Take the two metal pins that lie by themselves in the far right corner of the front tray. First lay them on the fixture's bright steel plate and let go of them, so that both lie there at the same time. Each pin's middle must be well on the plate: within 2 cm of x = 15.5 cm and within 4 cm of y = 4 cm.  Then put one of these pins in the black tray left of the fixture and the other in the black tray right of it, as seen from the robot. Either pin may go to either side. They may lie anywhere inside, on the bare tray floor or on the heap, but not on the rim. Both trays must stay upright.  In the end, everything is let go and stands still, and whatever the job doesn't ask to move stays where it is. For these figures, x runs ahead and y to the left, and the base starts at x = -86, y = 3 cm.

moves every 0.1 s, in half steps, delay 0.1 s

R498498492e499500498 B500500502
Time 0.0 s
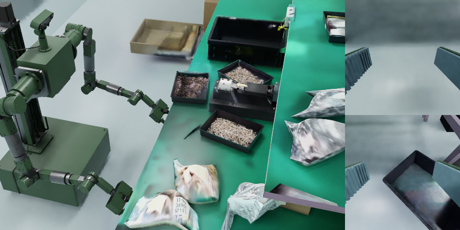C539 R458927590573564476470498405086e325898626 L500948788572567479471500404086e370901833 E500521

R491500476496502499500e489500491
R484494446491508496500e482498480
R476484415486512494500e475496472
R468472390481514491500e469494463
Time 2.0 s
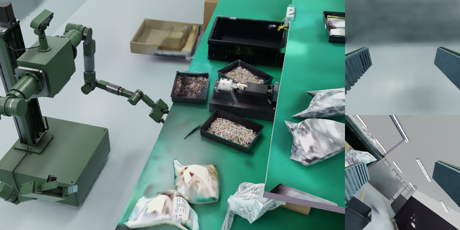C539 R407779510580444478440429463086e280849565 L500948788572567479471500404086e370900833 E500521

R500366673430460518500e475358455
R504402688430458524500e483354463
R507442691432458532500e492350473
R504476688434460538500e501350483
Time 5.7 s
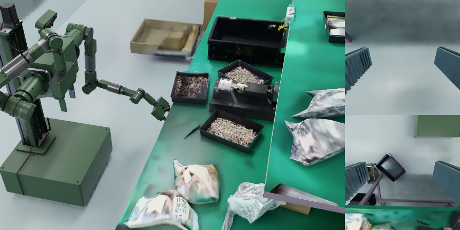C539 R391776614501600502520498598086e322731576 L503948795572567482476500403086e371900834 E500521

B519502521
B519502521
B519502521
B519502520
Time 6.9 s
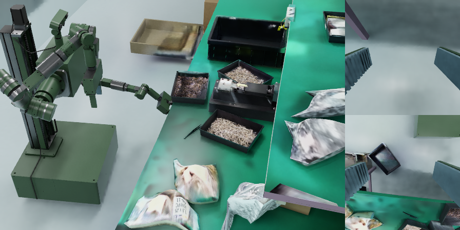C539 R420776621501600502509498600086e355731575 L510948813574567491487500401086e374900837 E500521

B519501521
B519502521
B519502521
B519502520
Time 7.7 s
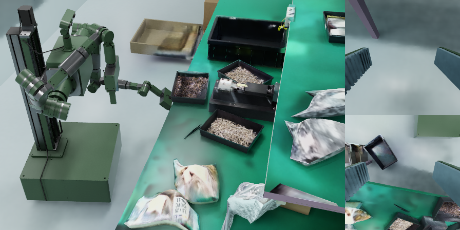C539 R438776627501600502501498600086e378731576 L513948826575567496495500400086e376900839 E500521

B520501521
B520501521
B519501520
B519502520
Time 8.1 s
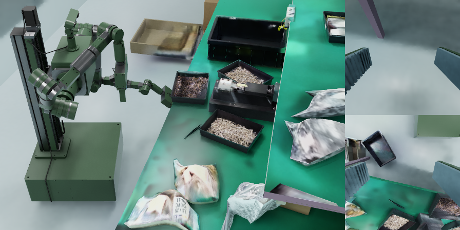C539 R448776630501600502497498600086e389731578 L515948832575567499499500400086e377900840 E500521

B519502520
B519502520
B520502521
B520502521
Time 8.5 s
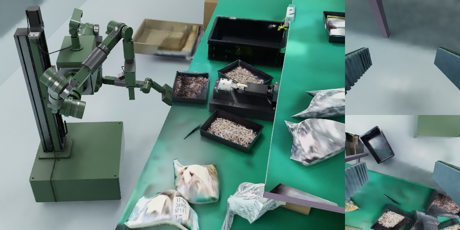C539 R457776634501600502493498600086e400731579 L516948839575567502503500400086e378900841 E500521

B520501521
B519501521
B519501520
B519502520
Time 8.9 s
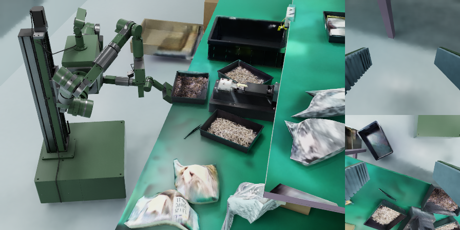C539 R466776639500600502489498599086e411731582 L517948846574567505507500400086e379900842 E500521

B519502520
B520502520
B520502520
B520501521
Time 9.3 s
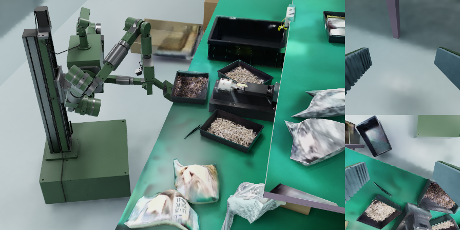C539 R474776644500600502485498599086e422731584 L517948852574567508511500401086e380900843 E500521

B519501521
B519501521
B519501520
B519502520
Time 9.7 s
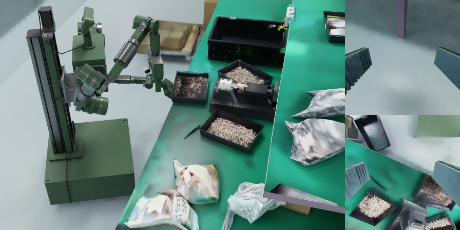C539 R483776649500600502481498598086e433731587 L517948859574567511515500401086e380900845 E500521

B520502520
B520502520
B520501521
B520501521
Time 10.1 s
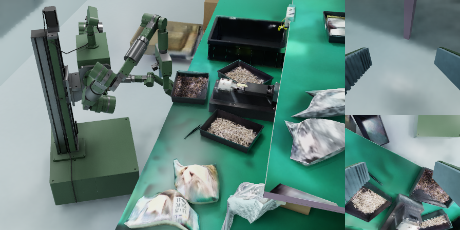C539 R491776654500600502478498597086e444731591 L517948865573567514518500402086e381900846 E500521

B519501521
B519501520
B519502520
B520502520
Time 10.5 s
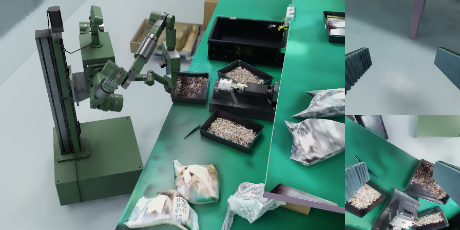C539 R499776660500600502474498596086e455731595 L517948872573567517522500403086e382900847 E500521

B520502520
B520501521
B520501521
B519501521
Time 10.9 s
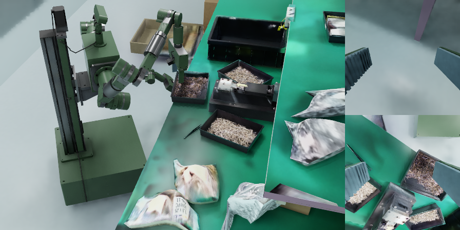C539 R507776666500600502470498595086e465731599 L517948879572567520526500403086e382900848 E500521

B519501520
B519501520
B520501520
B520501520
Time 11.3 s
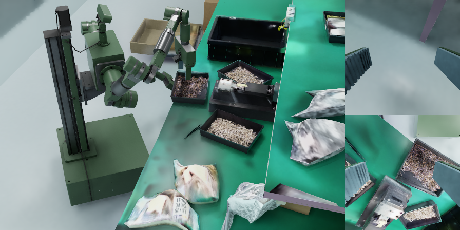C539 R515776672500600502466498594086e475731604 L516948885571567522530500405086e383900850 E500521

B520502520
B515501515
B510501510
B505501505
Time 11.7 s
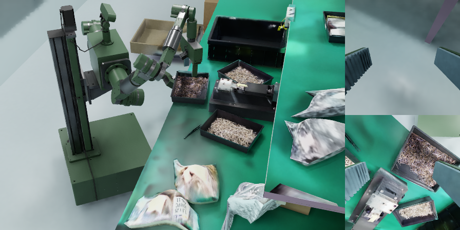C539 R521776678500600502463498593086e484731608 L515948891570567525533500406086e383900851 E500521

hold
hold
hold
hold
E275546
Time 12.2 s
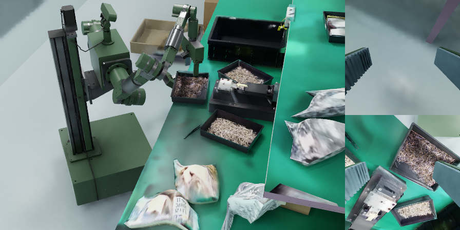C539 R522776679500600502462498593086e486731609 L515948892570567525534500406086e383900851 E495522

E275546
E321517
E391501
E462500
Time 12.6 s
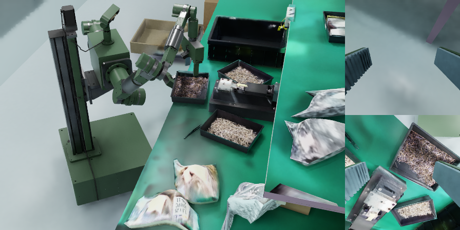C539 R522776679500600502462498593086e486731609 L515948892570567525534500406086e383900851 E462530

E494500
hold
hold
R507510501499498498487
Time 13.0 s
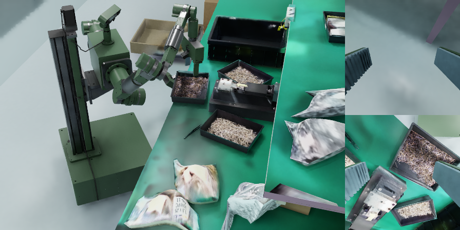C539 R522776679500600502462498593086e486731609 L515948892570567525534500406086e383900851 E455530

R514522502499498498487
R528548505503490492460
R538568507507482486461
R538576507511476482460
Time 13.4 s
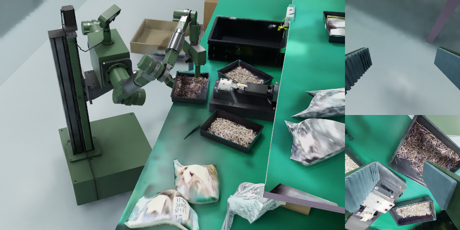C539 R527783681505600503457500590050e488734607 L515948892570567525534500406086e383900851 E455530

R536580506513472476469
R526584504511478482483
R519586502510484489494
R512566501506492493500
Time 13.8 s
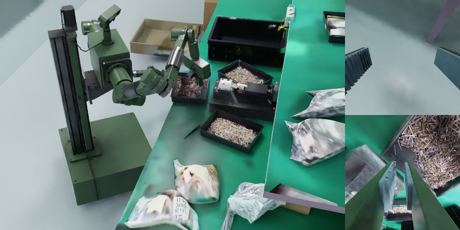C539 R534801682518597513441500581011e490744598 L515948892570567525534500406086e383900851 E455530

R502548499
R500532500
R500520500
R500510500
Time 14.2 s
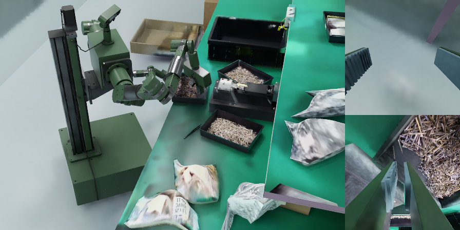C539 R535810682520597515439500580010e491749594 L515948892570567525534500406086e383900851 E455530

hold
hold
hold
R500510500
R498520501501500502500
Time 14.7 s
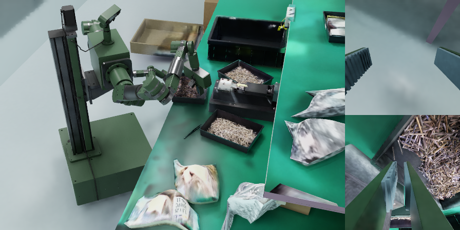C539 R535811682520597515439500580010e491750594 L515948892570567525534500406086e383900851 E455530

R498534501
R498546501
R498540501
R500528500
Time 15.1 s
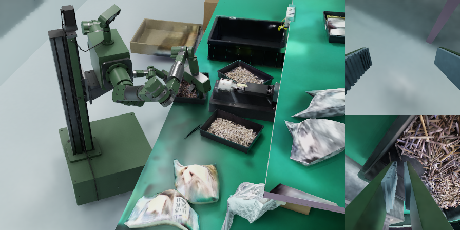C539 R535819682519597515440499580010e492752593 L515948892570567525534500406086e383900851 E455530

R500518500
R500512500
R500506500500502500490
R500502500500502500490
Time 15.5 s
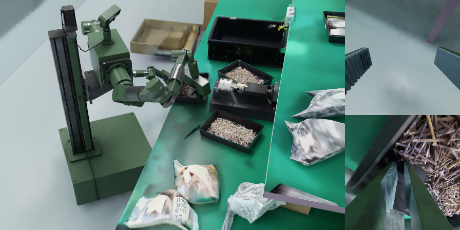C539 R535822682519597515440499580005e493753593 L515948892570567525534500406086e383900851 E455530

hold
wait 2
R500486500
R500472500
R500442500
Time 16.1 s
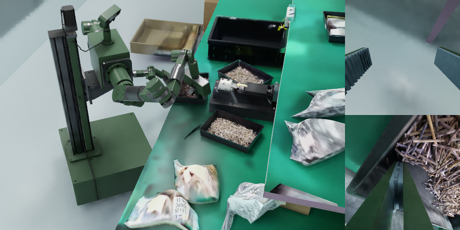C539 R535822682519597515440499580001e492752593 L515948892570567525534500406086e383900851 E455530

R500414500
R504406500500508500500
R509408500500516500500
R522418499500518500500
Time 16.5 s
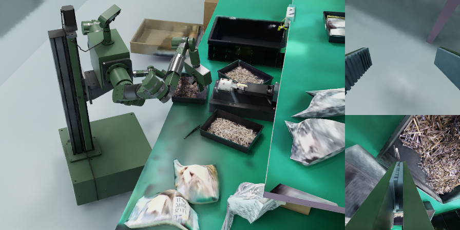C539 R535804681519597514444499583001e490747596 L515948892570567525534500406086e383900851 E455530

R529432500500518500500
R539448500500518500500
R550458499500518500500
R563476498500520500500
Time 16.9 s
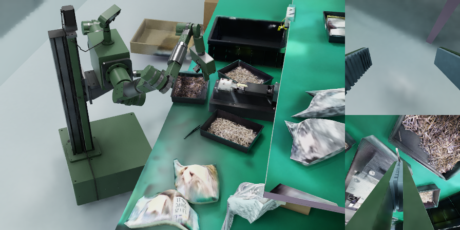C539 R542790682521597512456498590001e490740602 L515948892570567525534500406086e383900851 E455530

R571490496499522498500
R585496494500520500500
R595498496500518500500
R573514495500512500500
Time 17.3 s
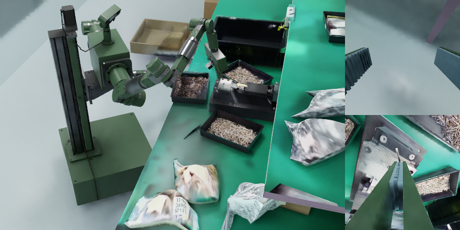C539 R559787680523597509470498595001e495738608 L515948892570567525534500406086e383900851 E455530

R543530498500504500500
R522526499
R504520500
R500510500
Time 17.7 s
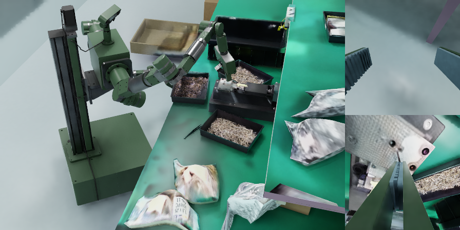C539 R568791681523597508474498596001e500738612 L515948892570567526534500406086e383900851 E455530

hold
hold
hold
R500498500498502501516
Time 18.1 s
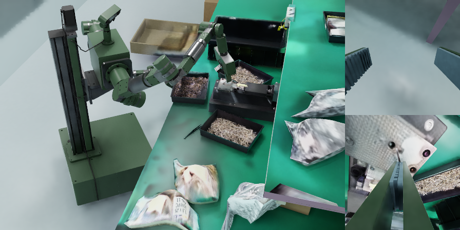C539 R568792681523597508473498596001e500739612 L515948892570567526534500406086e383900851 E455530

R500498500498502501516
R500488500500500500506
R498476501
R473478499499506503500
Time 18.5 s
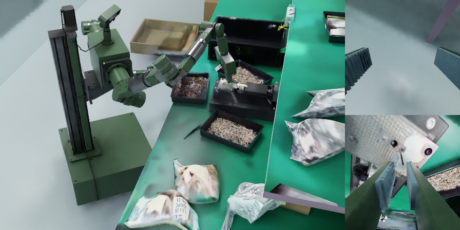C539 R568791680523597507474499597016e500738612 L515948892570567526534500406086e383900851 E455530

R449482499498510505500
R432490500496516511500
R422498498496524515500
R428508497498526514500
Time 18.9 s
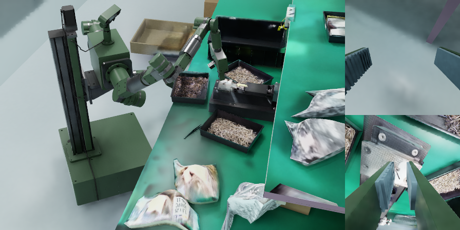C539 R557788680517598504485498599016e497735612 L515948892570567526534500406086e383900851 E455530

R437514498498524514500
R445522499499522516500
R449528499500520513500
R460538499500516511500
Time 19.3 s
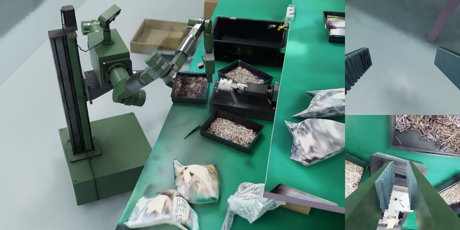C539 R543792680506600501503499600016e493734611 L515948892570567526534500406086e383900851 E455530

R467546500500514509500
R475554498499510507500
R482560499500506504500
R491552500
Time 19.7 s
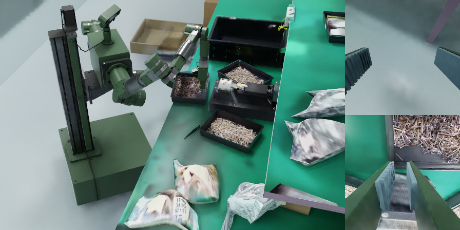C539 R536803680501600501511499599016e493735609 L515948892570567526534500406086e383900851 E455530

R497542499
R499530498
R499520498
R500510500
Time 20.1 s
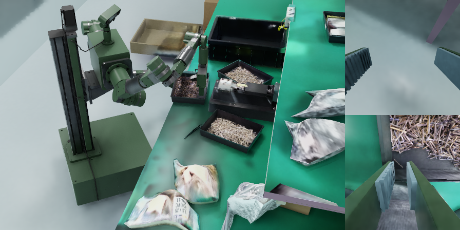C539 R535811680500600501512499599016e494737607 L515948892570567526534500406086e383900851 E455530

hold
hold
hold
R500510496500502500484
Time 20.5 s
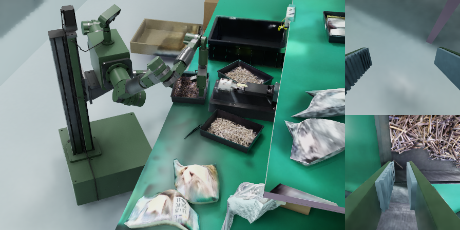C539 R535812680500600501512499599016e494738607 L515948892570567526534500406086e383900851 E455530

R499522492499500498484
R498534490
R498544490
R499534494
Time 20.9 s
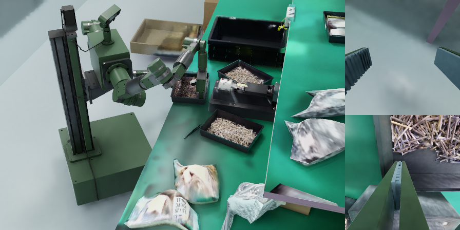C539 R535818678501600501512499599000e495739606 L515948892570567526534500406086e383900851 E455530

R499520498
R500514500
R500512500
R500506504500510500500
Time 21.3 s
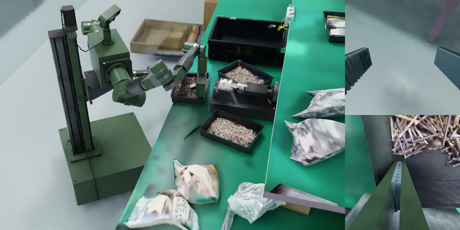C539 R535822678501600501512499599000e495741605 L515948892570567526534500406086e383900851 E455530

R500502509500518500500
R500500515500526500500
R500500520500534500500
R499500522500534500500
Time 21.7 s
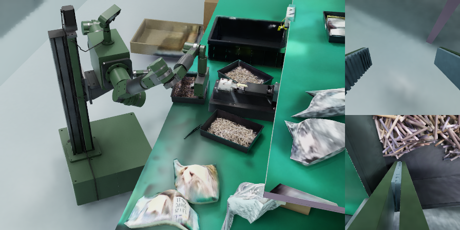C539 R535823680501600501529499596000e496739607 L515948892570567526534500406086e383900851 E455530

R499500522500534500500
R499498518498526501500
R500498513498520501500
R499494507500506500514
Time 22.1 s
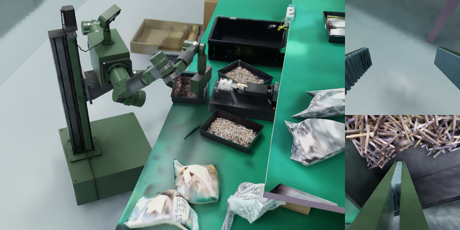C539 R535823684501600501550499587000e496735612 L515948892570567526534500406086e383900851 E455530

R500488500500492500506
R499490498499464498500
R500492500499438498500
R501492497499430498513
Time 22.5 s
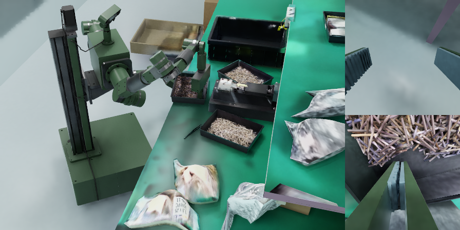C539 R535821685501600500533499594003e496735612 L515948892570567526534500406086e383900851 E455530

R500494496500430496513
R499494498501440497507
R498494496499450498500
R499498498499474498500
